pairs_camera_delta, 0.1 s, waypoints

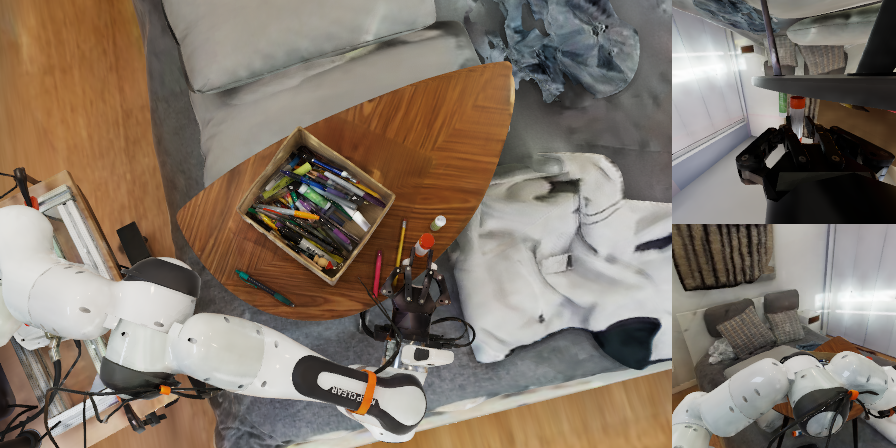R 164 59 1244, 17 -97 17, -99 -17 1, 25. Camera 1290, 0 -18 -98

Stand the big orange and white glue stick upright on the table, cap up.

position x=+0 y=+1 z=+2 rotation rx=-0.9 ry=+0.8 rz=-1.5 grip=-25
